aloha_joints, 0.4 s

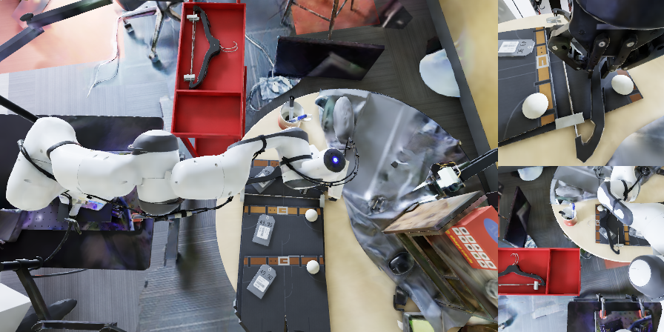R joints -13 73 28 -50 -27 112 -153, 765 24 32, -8 3 -100, 31 95 0, 24. Camera 559 -212 1197, 0 24 -97, 100 0 0
[-0.220, 1.272, 0.489, -0.875, -0.479, 1.951, -2.673, 0.28]

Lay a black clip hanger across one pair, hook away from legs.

[-0.220, 1.272, 0.489, -0.875, -0.479, 1.951, -2.673, 0.42]
